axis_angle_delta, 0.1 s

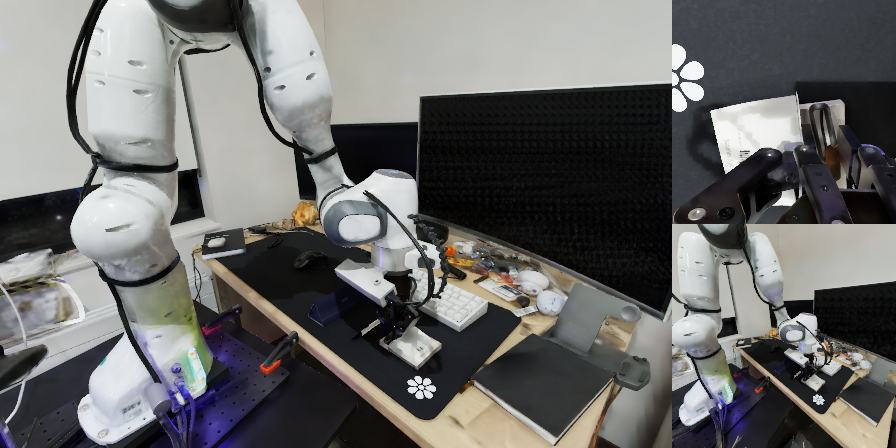R 311 311 33, 0 0 -100, -94 34 0, 24. Camera 565 -211 502, -56 75 -35, 81 59 -5

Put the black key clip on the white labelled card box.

position: 0.0 0.0 -0.1; rotation: 0.33 0.44 0.84 0.4; gripper: 0.0
